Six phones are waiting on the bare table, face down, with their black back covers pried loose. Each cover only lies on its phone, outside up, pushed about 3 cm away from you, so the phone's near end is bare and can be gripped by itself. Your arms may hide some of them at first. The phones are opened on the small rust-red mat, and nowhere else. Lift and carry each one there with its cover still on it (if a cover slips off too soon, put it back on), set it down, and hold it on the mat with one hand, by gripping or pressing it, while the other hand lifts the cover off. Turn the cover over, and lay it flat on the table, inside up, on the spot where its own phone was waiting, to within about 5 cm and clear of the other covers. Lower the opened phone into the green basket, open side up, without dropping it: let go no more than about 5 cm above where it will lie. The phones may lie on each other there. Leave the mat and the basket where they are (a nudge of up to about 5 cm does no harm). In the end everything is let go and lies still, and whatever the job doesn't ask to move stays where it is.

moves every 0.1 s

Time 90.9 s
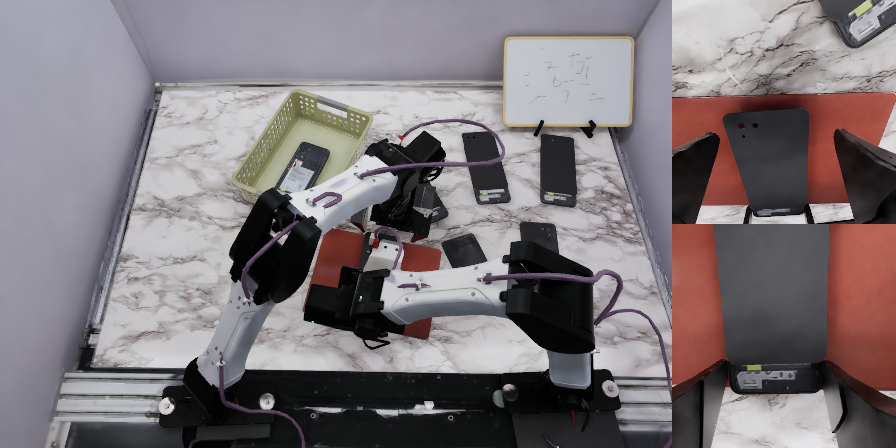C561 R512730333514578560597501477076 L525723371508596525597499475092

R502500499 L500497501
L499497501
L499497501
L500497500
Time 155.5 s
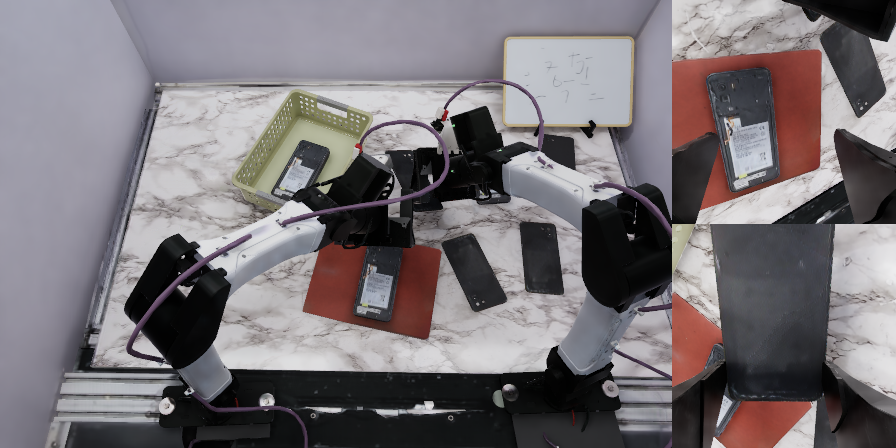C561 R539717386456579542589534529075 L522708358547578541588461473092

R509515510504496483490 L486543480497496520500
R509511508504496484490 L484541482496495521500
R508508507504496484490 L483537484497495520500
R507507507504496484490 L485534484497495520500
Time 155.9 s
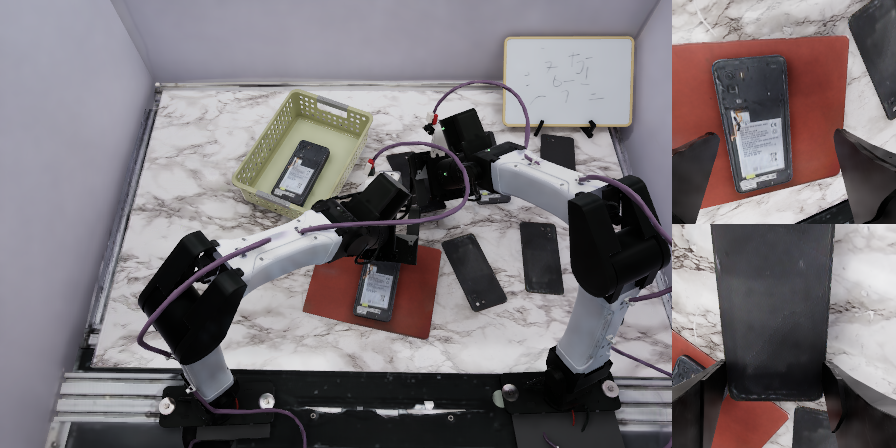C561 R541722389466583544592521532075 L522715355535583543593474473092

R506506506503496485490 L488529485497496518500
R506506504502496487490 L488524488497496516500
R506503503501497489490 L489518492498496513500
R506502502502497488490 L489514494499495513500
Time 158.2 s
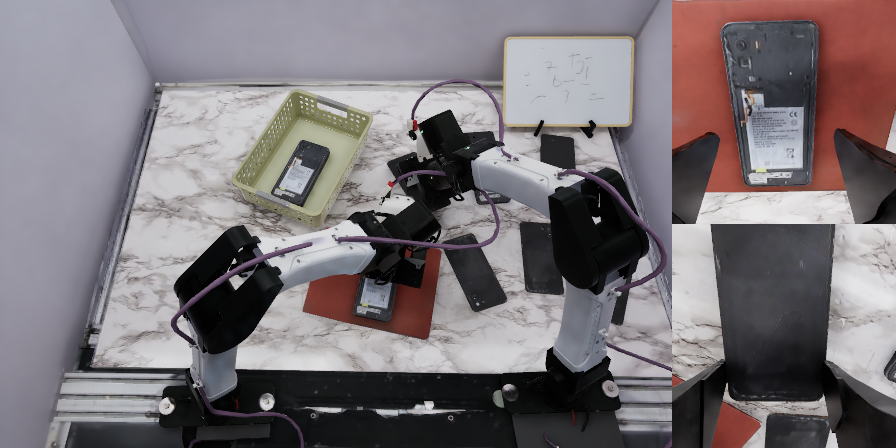C561 R544727391483588545592498538075 L520724349512589543597499476092

R499511501 L497512496
R499513501 L498513497
R500514499 L501511499
R501517496 L502512499500499499500
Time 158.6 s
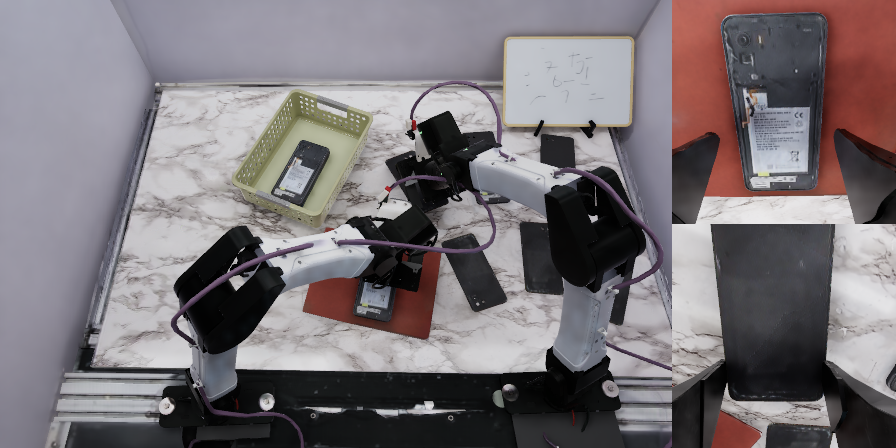C561 R543728392483587547593498538075 L519727349512590543597499476092

R502519495500500501490 L501514499
R502517495 L501514498
R501515496 L500514498
R501514498 L500514498
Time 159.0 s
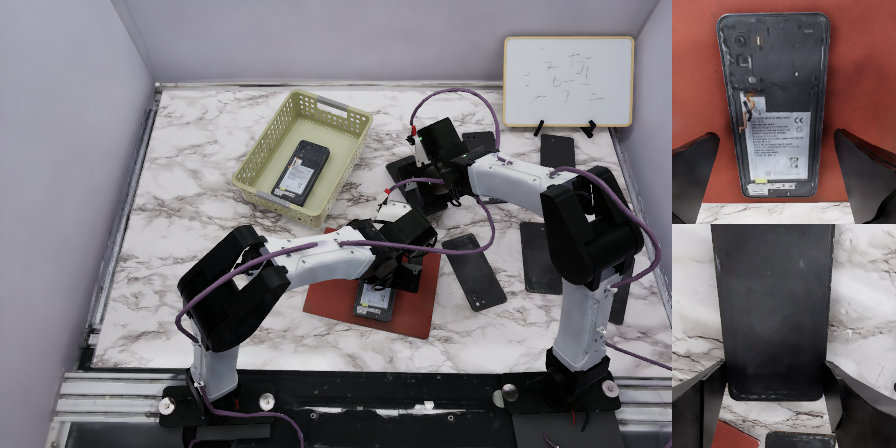C561 R543731392483586547593498538075 L519729349511590543597499477092

R501511498 L500511498
R502510496 L500509498
R502509495 L500508498
R502508495 L500507498
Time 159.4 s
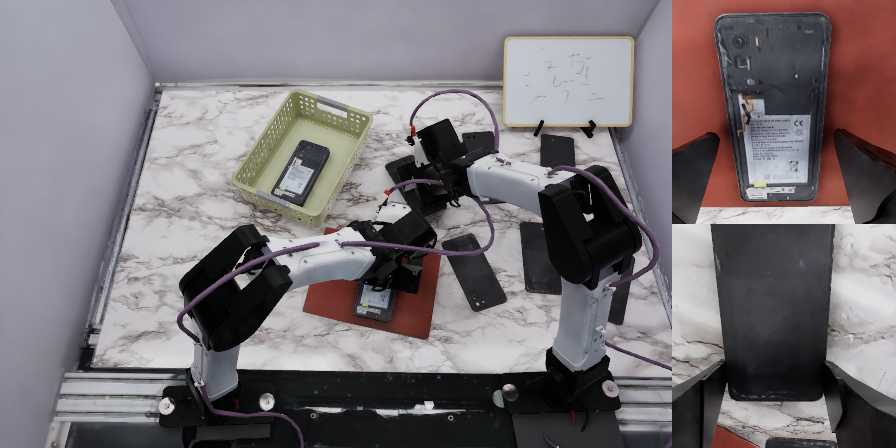C561 R543732392482586548593498538075 L519730349512590543597499477092

R502508495 L500507498
R502508495 L500506498
R502507495 L500504498
R501504497
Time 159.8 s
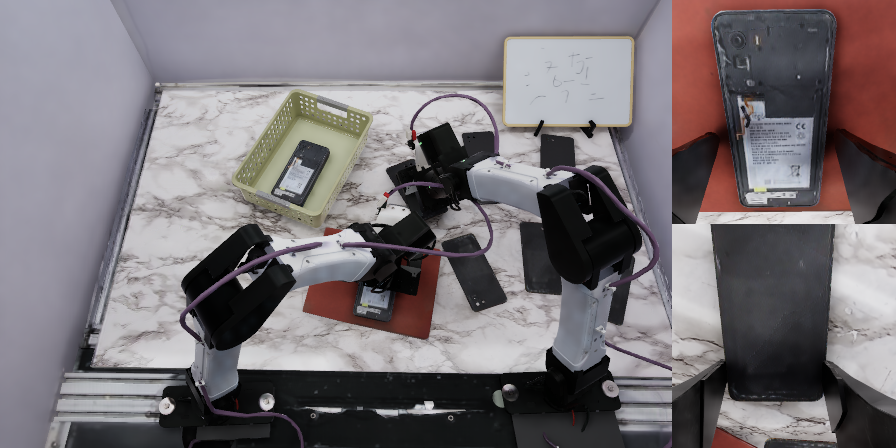C561 R544734391483587547593498538075 L519732348511590543597499477092

hold
hold
hold
hold
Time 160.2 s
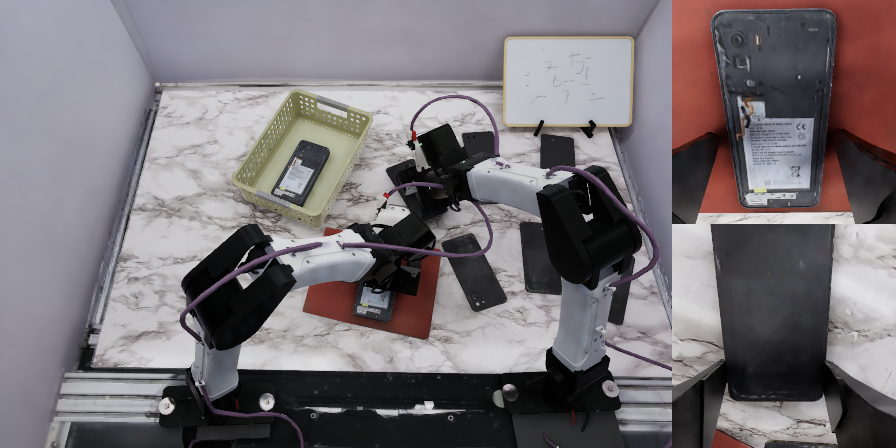C561 R544734391482586547593498538075 L519732348511590543597499477092

hold
hold
R500499500500500500518 L500499500500500500469
R501499500500500500518 L500499500500500500469
R501499500500500500516 L500499500500500500478
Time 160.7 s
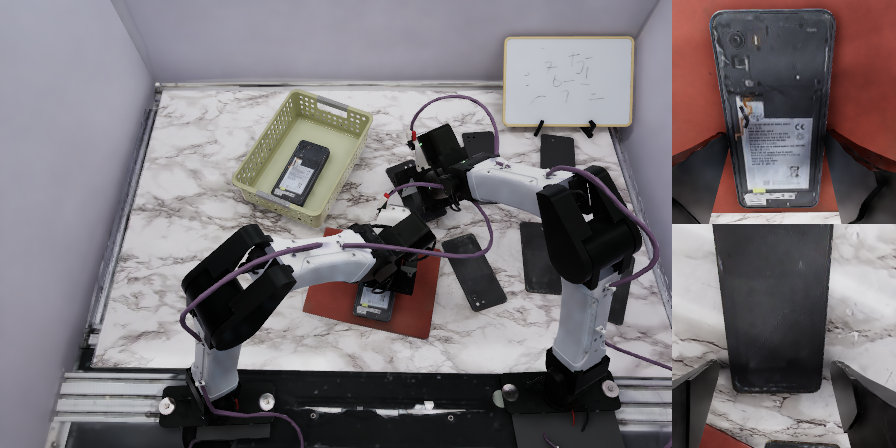C561 R544734391482586547593498538091 L519732348511590543597499477075

L500499500500500500487
L500499500500500500487
L500499500500500500487
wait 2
R500498499
R500489499 L500492500
R500480499 L500485500
R501468500 L500465500
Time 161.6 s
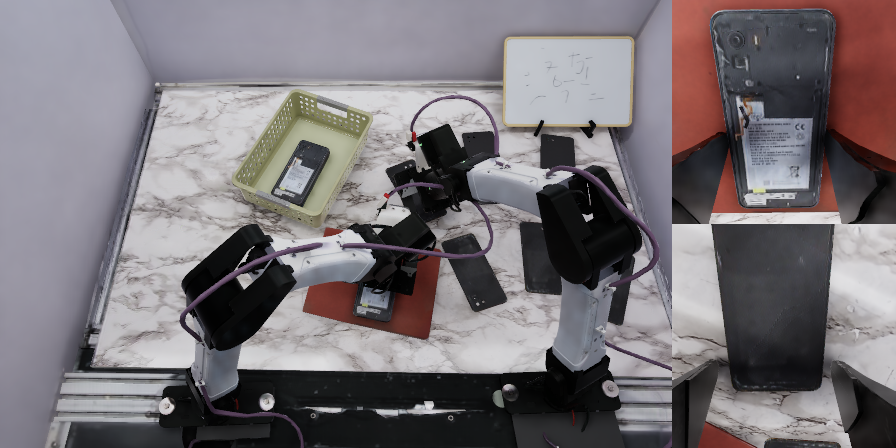C561 R544735390483587546592498538092 L519732348511590543597499477075

R501456502501501500500 L500446501
R502453508505503502500 L499433507501501499490
R505457509507504502500 L500427513503502496490
R509468507506506502500 L496431515503503496490
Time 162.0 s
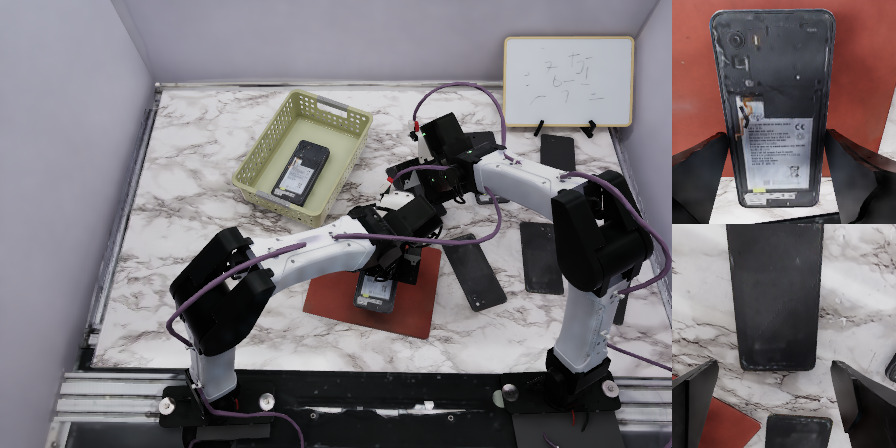C561 R544726390482586548592498538092 L519718349510590543597500477075

R508479505504505501500 L492451512501503498490
R514486506504506501500 L486459516500503499490
R520489507504508501500 L484462521499504499490
R524489507505509501500 L483456528500505498490
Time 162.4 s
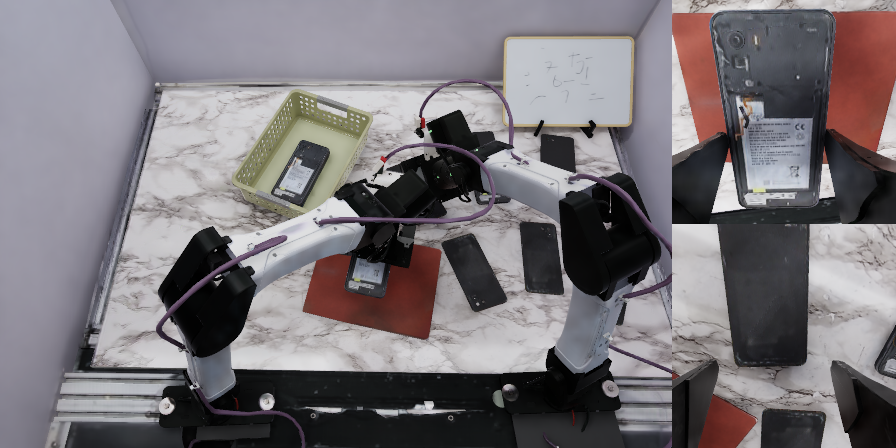C561 R547724391483586549593498536092 L514709354509590542597502477075

R519488508506508501500 L489459525501505497490
R519487511507508501500 L488465527502506496490
R520486512508508502500 L485472528501507497490
R525487513508509502500 L480474534500508497490
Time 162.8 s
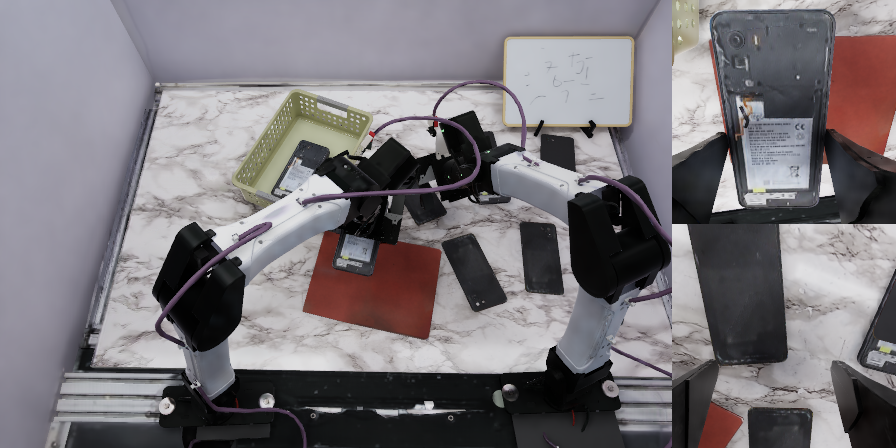C561 R552724392485584552595498531092 L509703362509590542597502475075

R521487512508508501500 L486475530502506497490
R521486513508507501500 L488480532502507497490
R520487513509507501500 L488489532501508497490
R525488513509507501500 L484492538500509497490
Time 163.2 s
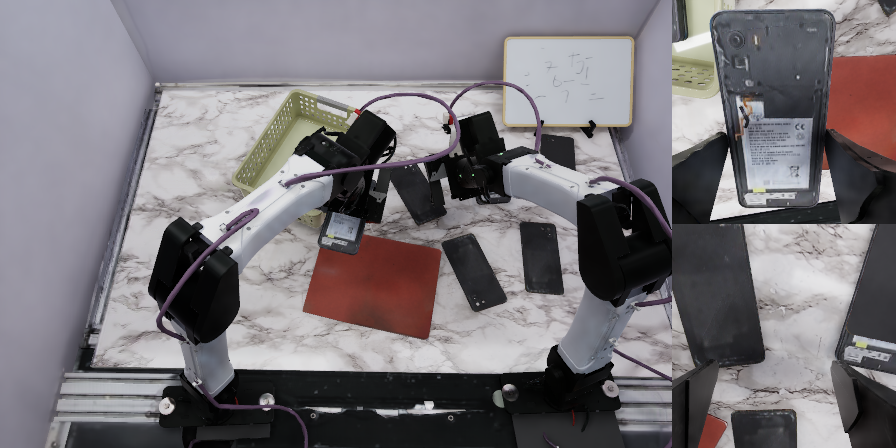C561 R558724393487582555597498525092 L503699371511590542596501473075

R529488514509508502500 L479492546501507497490
R529486515509508501500 L480490547502508497490
R527486515509507501500 L484488546503509496490
R525487514510506501500 L484489544503510496490
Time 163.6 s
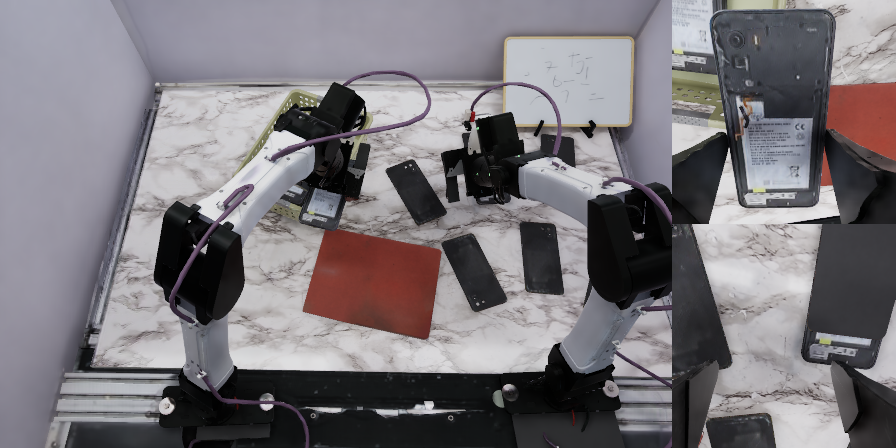C561 R567724396491580559598498518092 L494700383511590541596502471075

R525488513510506501500 L482489544502509496490
R526489513509506501500 L481490544502509496490
R524490514510506501500 L481492545502509497490
R522491514510506501500 L482494542503509497490
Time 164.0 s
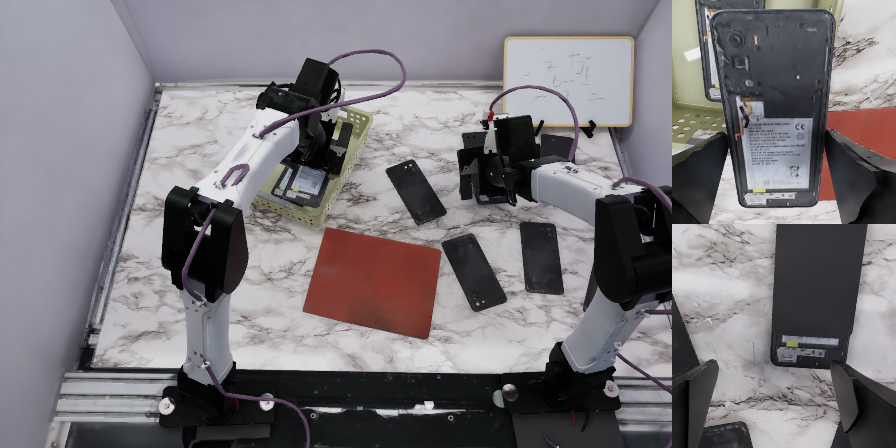C561 R575725397495577563599498511092 L487700396512590541595502469075

R518493512509505501500 L484495537503509497490
R513491512509504501500 L489494529502508496490
R510490512508503501500 L492493525503508496490
R509492511507503501500 L494492523503507496490
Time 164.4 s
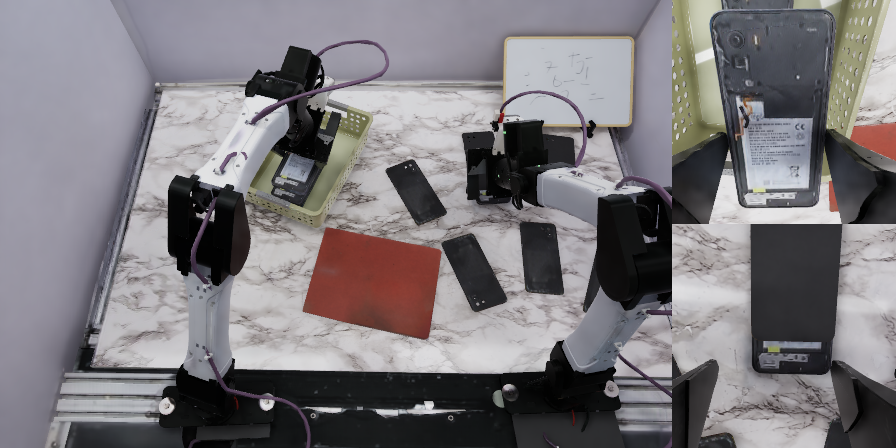C561 R578726399497575566600498507092 L482702404513591540594502465075

R508493509507502501500 L495492521503507496490
R508494508506502501500 L496492520503506496490
R506494507505502501500 L496492518503505496490
R505493508505502500500 L497492515503505496490
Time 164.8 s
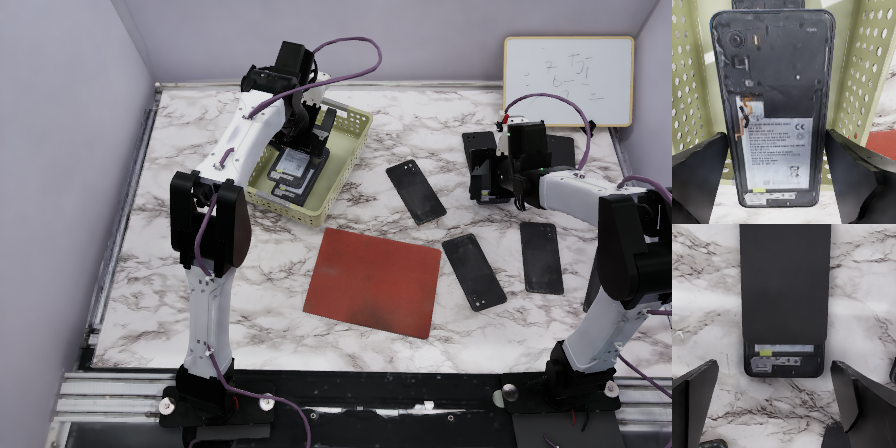C561 R580727399497574568600498506092 L479704408514591539593502463075

R504493508505501500500 L498491515504505496490
R504495507504501500500 L498490515504504496490
R505496505503501500500 L497490516504504496490
R505496505503501500500 L499489515504504496490
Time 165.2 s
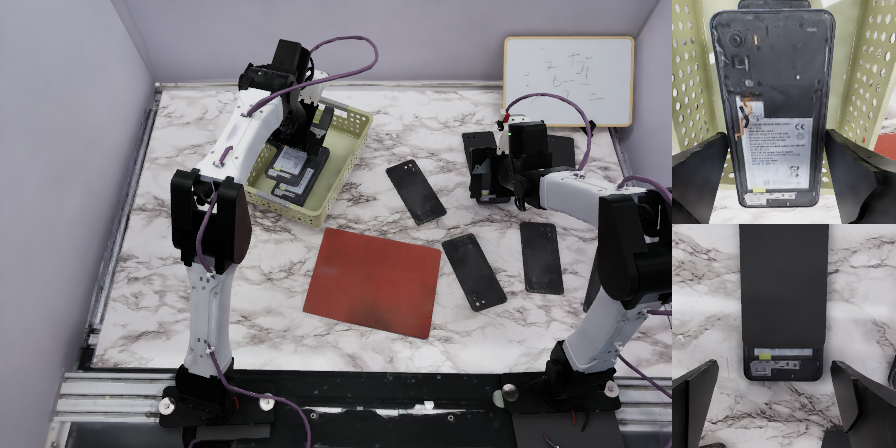C561 R580726400497572569600498505092 L478704410514591539592502462075

R504496505 L500489512504504496490
R503496504 L501489509503503496490
R503496504 L502489508503503496490
R503496504 L502488509504503496490
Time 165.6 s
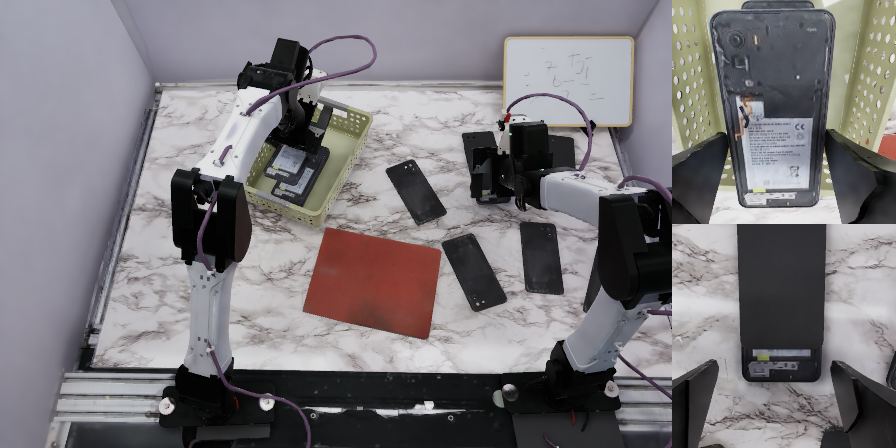C561 R581726400498572569600498505092 L478704410515591539592502461075

R502496504 L502489509504503496490
R502497503 L502490508504503496490
R500498502 L501493507503502497490
R500498501 L502496505502501498490
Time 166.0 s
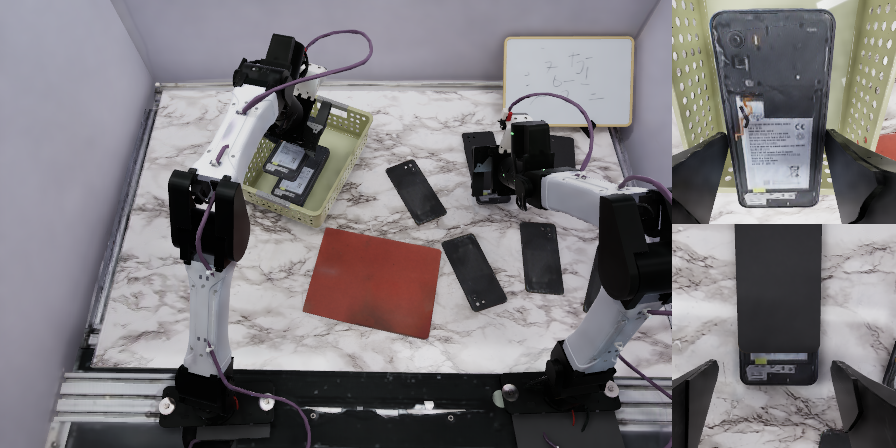C561 R581726401498571570600498505092 L478702412518590540591500459075

L502497504
L502499503
L501501502
L501502501
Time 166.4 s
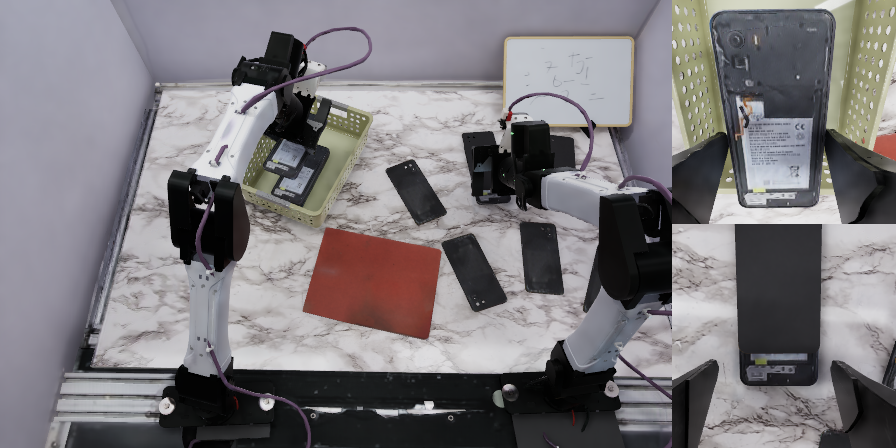C561 R581726401498571571600498505092 L478701412519589541591499459075

hold
hold
hold
hold
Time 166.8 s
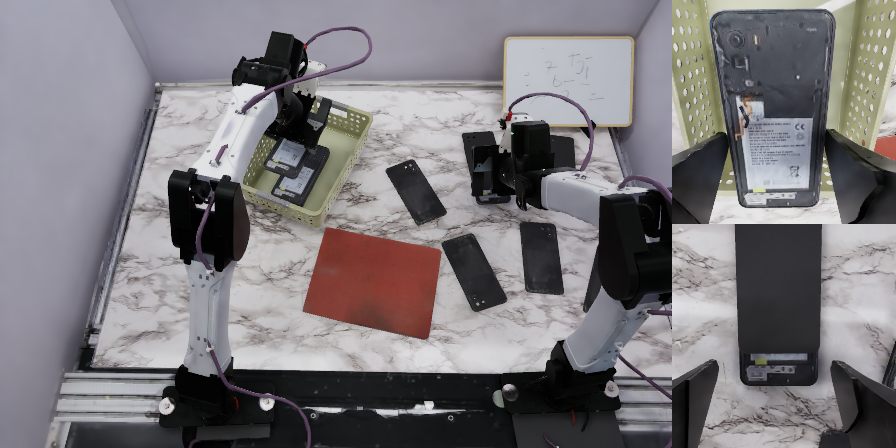C561 R581726401498571571600498505092 L478701413519589542591499459075

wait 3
R501505501 L500508499
R502511502 L500515500
R502518502 L500529500
R502524501 L500539498
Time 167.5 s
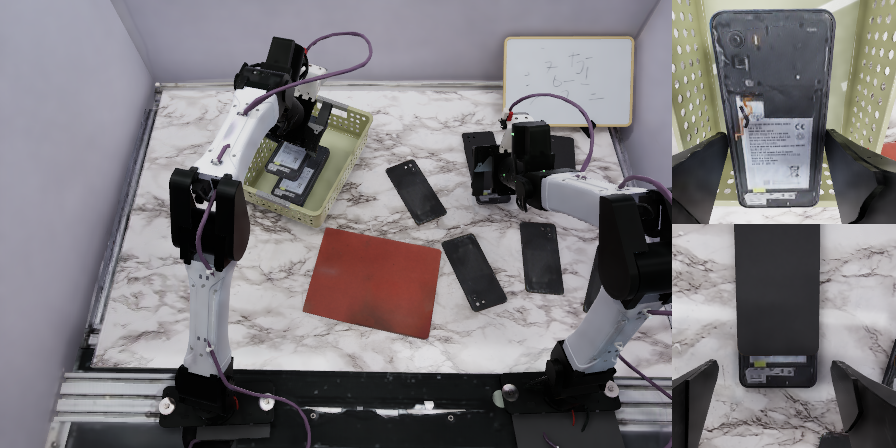C561 R581726402498570572600498504092 L478706413519589541591499459075

R501525500 L500531499
R501524500 L500525501
R501519501 L501518504503500500490
R500516501 L501520503
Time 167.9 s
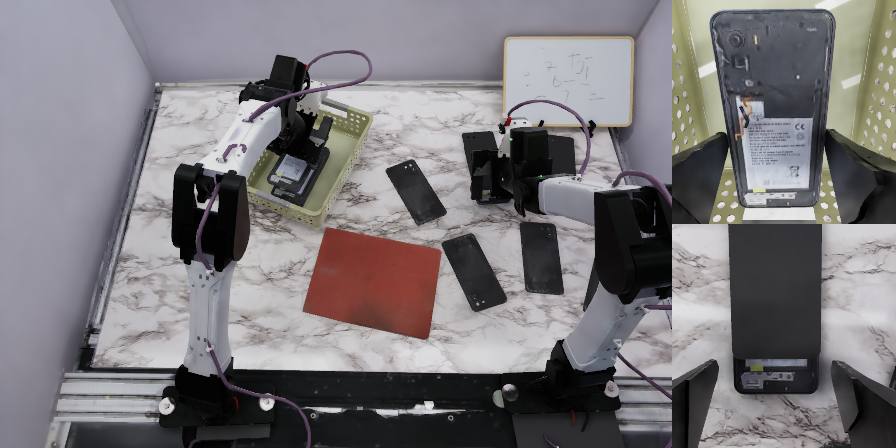C561 R582729402498569572600498504092 L478715413519590540591499459075

R500516500 L500518500
R500516499 L500515500
R500516498497501500500 L500514500
R500515498497501500500 L500515498
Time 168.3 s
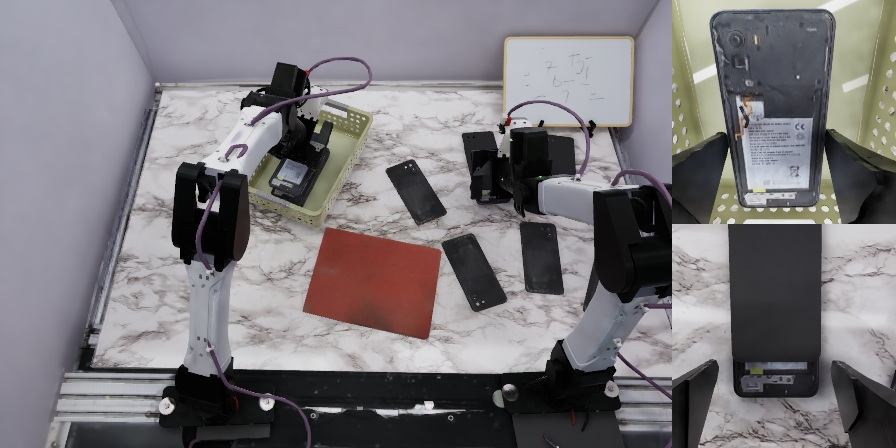C561 R581729402498569573600498504092 L478719413520589542591499459075

R500515498497501500500 L500516497
R500515498497501500500 L500516497
R500514497497500500500 L500516497
R500508498 L499516496
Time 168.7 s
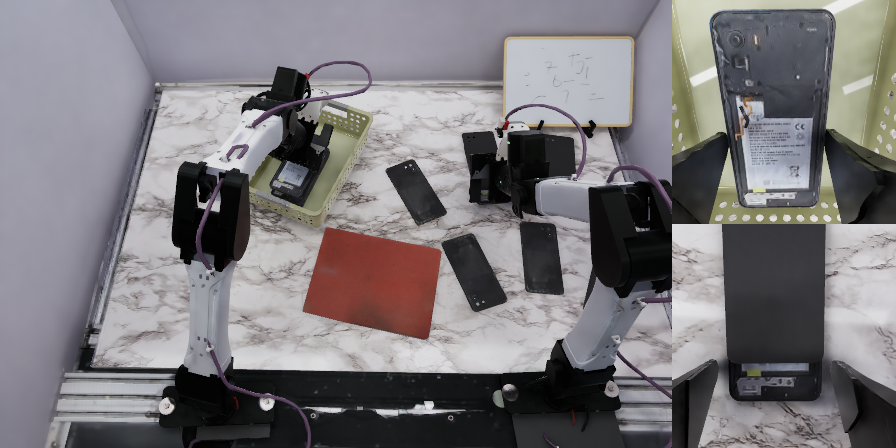C561 R582733402498571571600498504092 L479721414520588543591499459075

L499515495
R500498501 L499513495
R500498501 L499510495
L499509495
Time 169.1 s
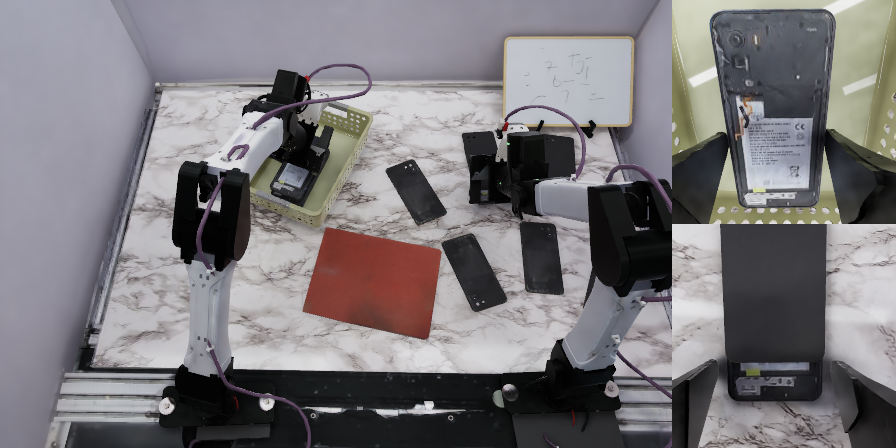C561 R582733402498571570600498504092 L479722414520588543591499459075

L499508495
L499509494
L499507495
L500505496
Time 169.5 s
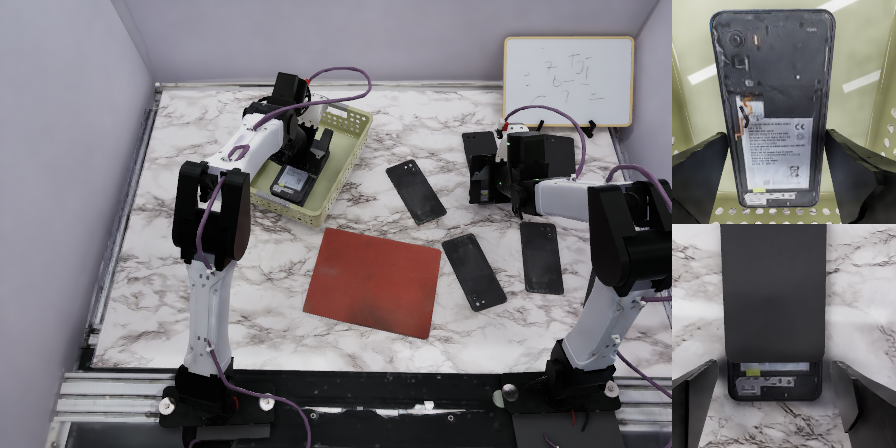C561 R582733402498571571600498504092 L478724413519589541591499459075

L500503498
hold
hold
hold
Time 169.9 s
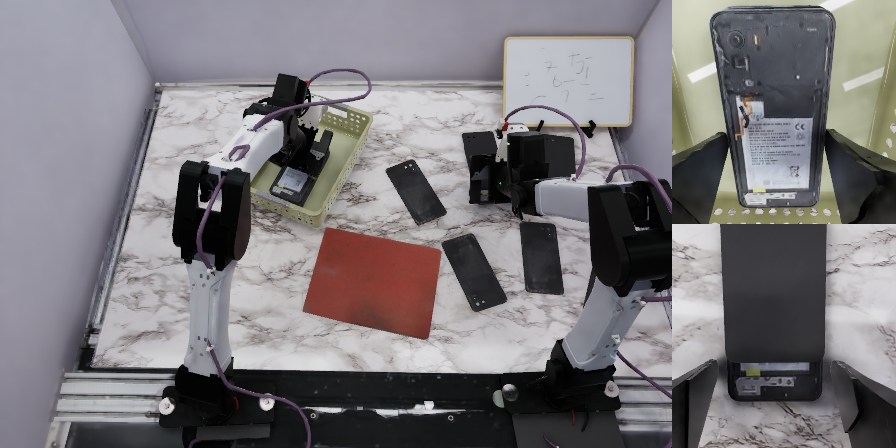C561 R582733402498571571600498504092 L478725413519589541591499459075

hold
hold
R500499501500500500469 L501499500500500499518
R500499501500500500469 L501499500500500499518
R500499500500500500477 L501499500500500500516
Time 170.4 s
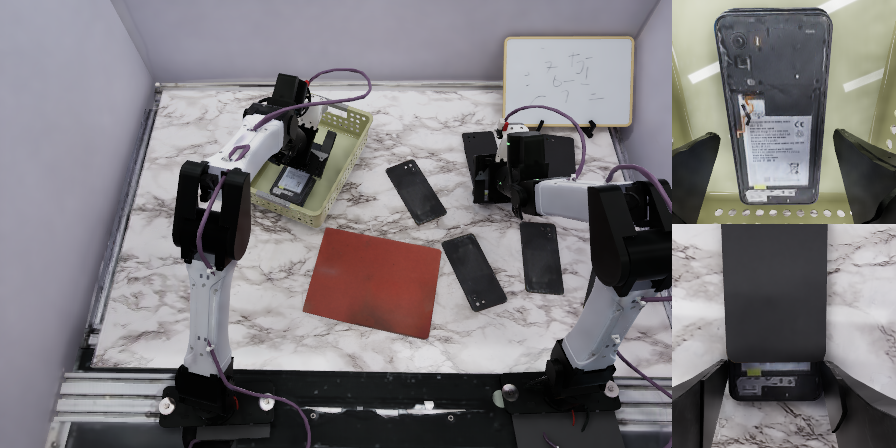C561 R582733402498571570600498504076 L478725413519589541591500459091

R500499501500501500487
R500499501500501500487
R500499501500501500487
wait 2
L500499499
R500495500 L499490499
R500492500 L499482499
R500484500 L500467500
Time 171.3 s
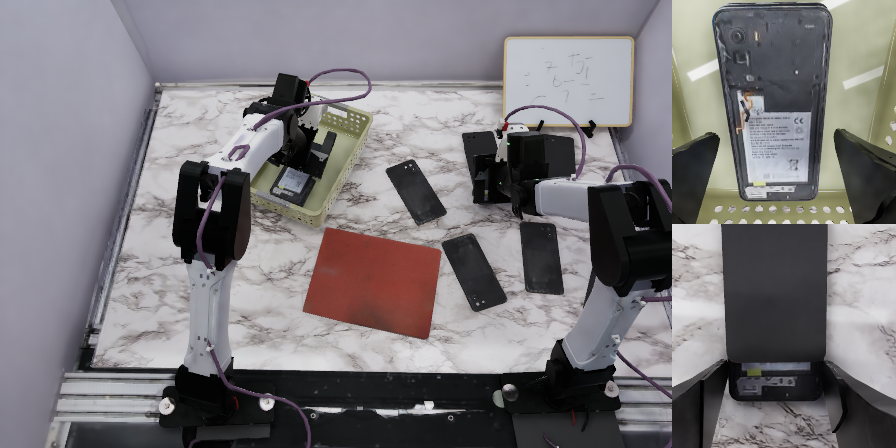C561 R582733402498571570600498504076 L478724412519590540591499459092

R500476500 L501452502
R500475500 L501450502
R500475502 L500457498
R499475506504500501490 L498468493
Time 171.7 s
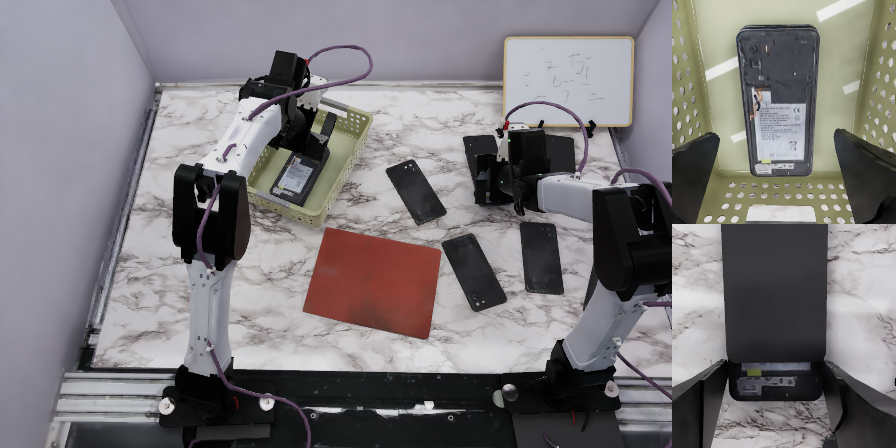C561 R582732399498575567600498504076 L479712415519589542591500459092

R499476509506500501490 L498475492
R499476510506500501490 L498477494
R499476511507500501490 L500478496
R499477511507500501490 L500480498
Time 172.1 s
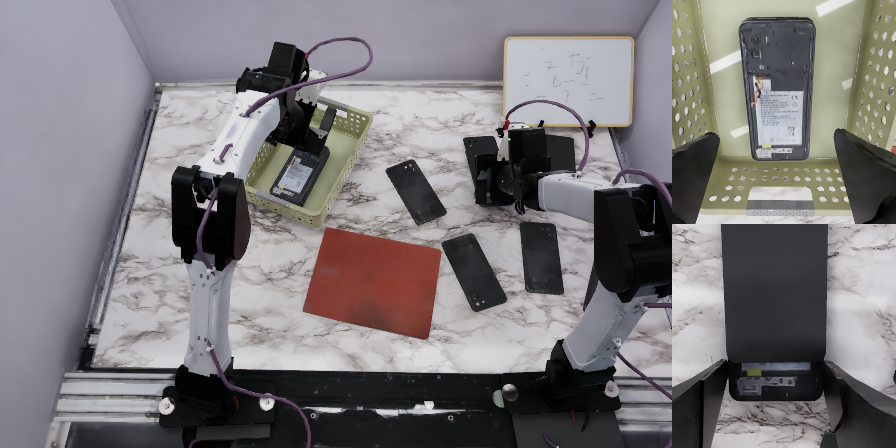C561 R582732399499575566600498504076 L478707413519589541591500459092

R499477512507500501490 L500482498
R499477512507500501490 L500482498
R499477512507500501490 L500484499
R499478512508500501490 L500489498
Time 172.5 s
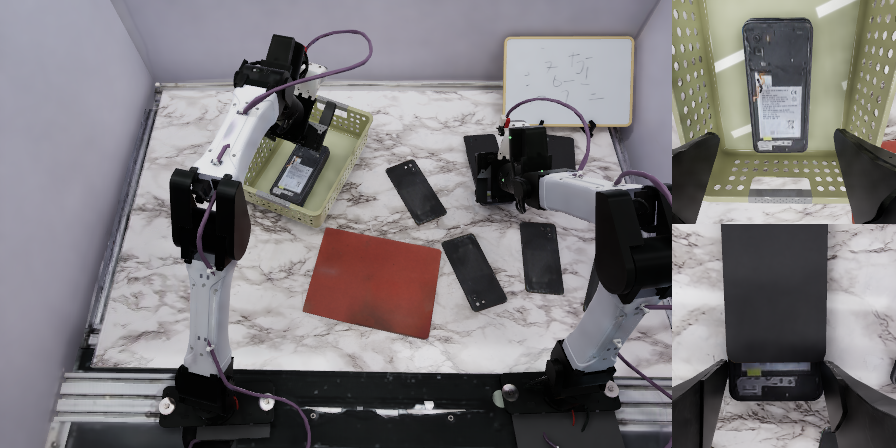C561 R582729399498575567600498504076 L478703413519589542591500459092

R499483511507500501490 L500493499
R499490508505500500490 L500497498
R499496506 L500497499
R500500504 L500497500
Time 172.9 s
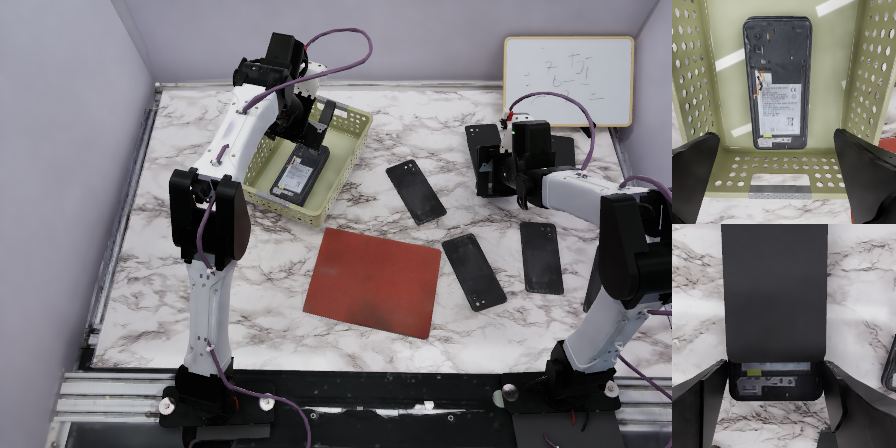C561 R582726401498572570600499504076 L478702413519589541591500459092

R500501503 L500497500
R500501502 L501498501
R500502501
R500503499
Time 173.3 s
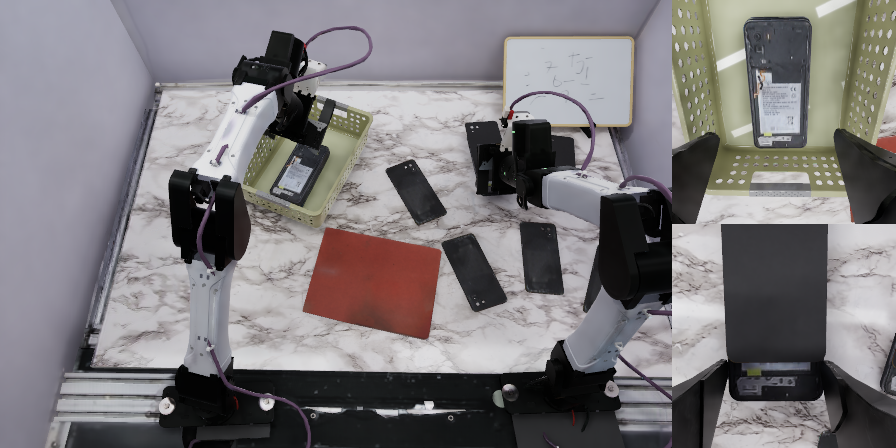C561 R581725402498570571600499504076 L478701413519589541591500459092

R500503499
R500503499 L500502500
R500503499 L500502500
R500504498
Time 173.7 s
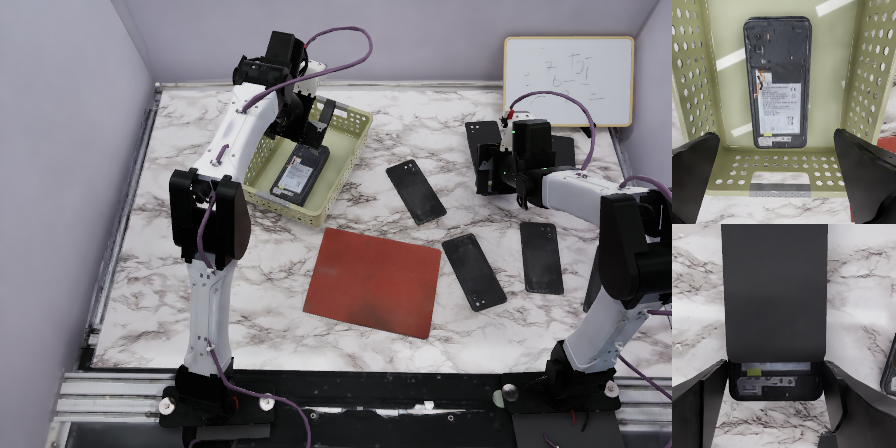C561 R581725402498570571600499504076 L478702413519589541591500459092

R500503499
R500503499
R500503499
R501499497 L502499499
R501494495 L504499497500499500500
R499486486499502500490 L510499492499498500500
R498477478499504501490 L516499487499497500500
R492475466499505501490 L522500481498496500500
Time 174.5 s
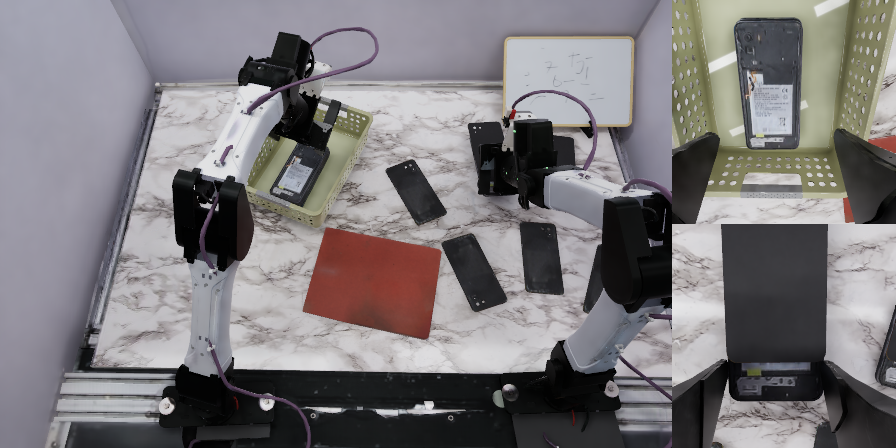C561 R582722400500570571600498502076 L482702412519590540591499460092

R485478456499505501490 L524500476498495500500
R482491454497504501490 L518497478498495500500
R480506450494504501490 L515491481500495500500
R481513450493506500490 L513485483502495499500
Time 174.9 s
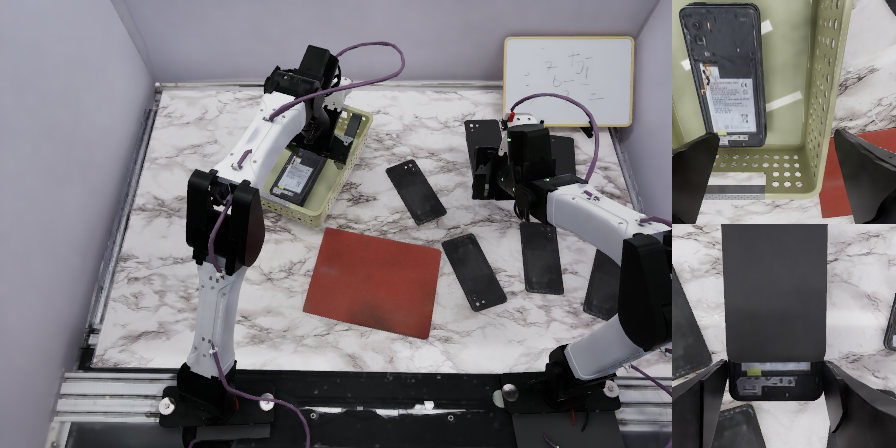C561 R575715391500568574600499500076 L491705406517592536592498460092

R479514448494506500490 L512485481502494500500
R484510457495506500490 L508486483502495500500
R484506460497506500490 L510487485502495500500
R484506461497508499490 L510489484501495500500
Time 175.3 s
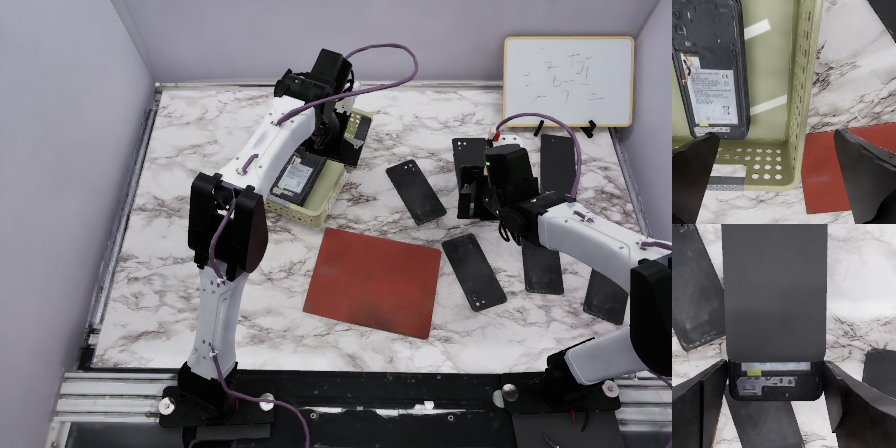C561 R567715381501569573600501499076 L495704402516591537593498463092

R480508455496508498490 L513491481501496500500
R485510460495507498490 L508491483501496500500
R488510460496508498490 L508490482501496500500
R491511460496509497490 L509489483501496500500
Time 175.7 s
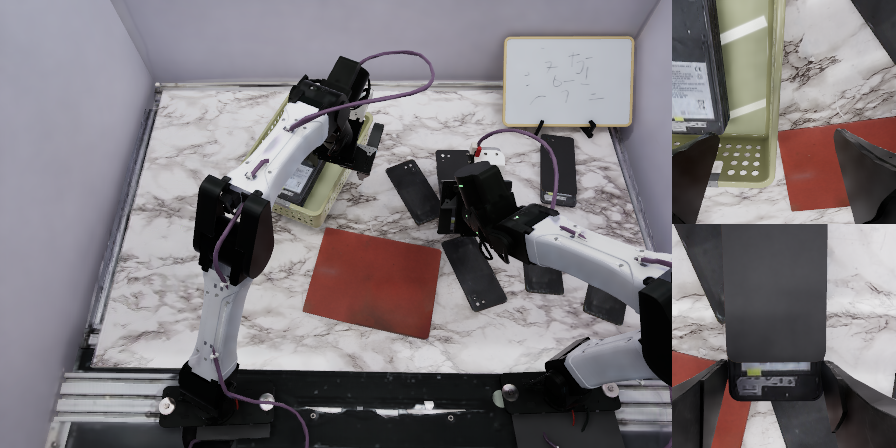C561 R557715373500569572600502497076 L501704398516592536593498464092

R488511455496509496490 L511489482501495500500
R491511460496507497490 L507490484501495501500
R494510461497509496490 L506491483500495501500
R496508463497511496490 L507491481500495501500
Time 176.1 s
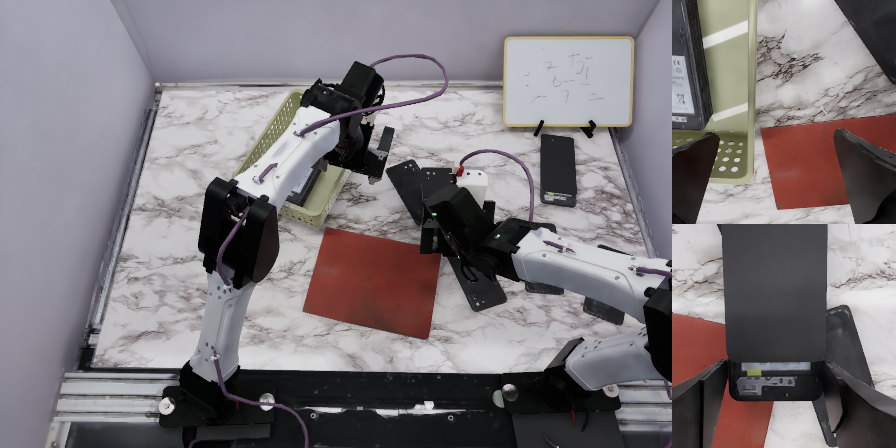C561 R548716362501570571600503496076 L506704394515592536594498467092

R492507459498511495490 L509490479500496501500
R496505469498508495490 L504490484500496501500
R495503473499509495490 L505490483500496501500
R494504474500510494490 L506490483500495501500
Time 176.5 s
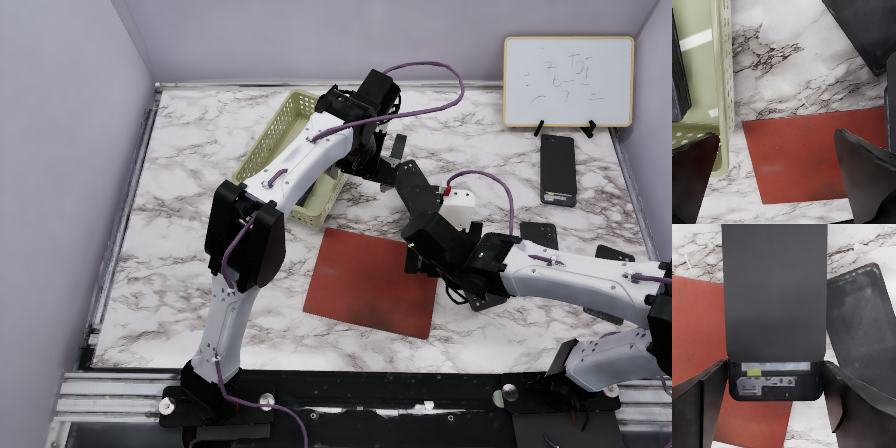C561 R540716353501571570600506493076 L511704390514593535595498467092

R492505470500510492490 L508490483501495501500
R485506466499509492490 L512493481501495500500
R486505469500510492490 L514496480501495500500
R487505473501511491490 L516499479500495500500
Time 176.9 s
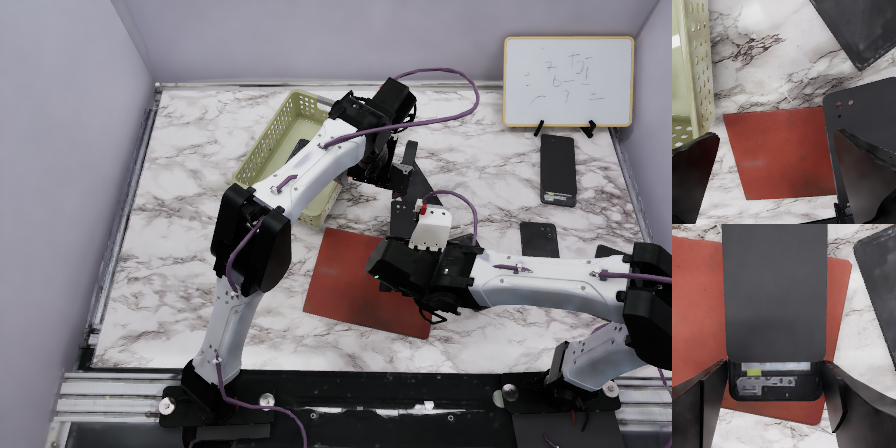C561 R528716343502573568599507490076 L516705385513593535595498470092

R486508477502511491490 L515507478500495501500
R486511481502511490490 L514514478499494501500
R493511487503510490490 L510518481499494502500
R498515493503509489490 L509520487500494501500
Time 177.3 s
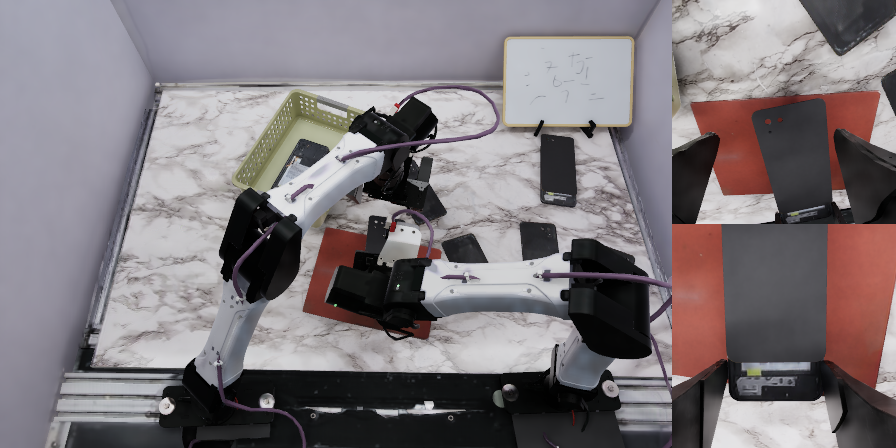C561 R515719337505575567598508484076 L523708378512594532596498471092

R504516497504508489490 L508521493501494500500
R506517500504507489490 L506524495501495501500
R511513500504505489490 L501520498501495501500
R514511500504504489490 L500521499501496501500
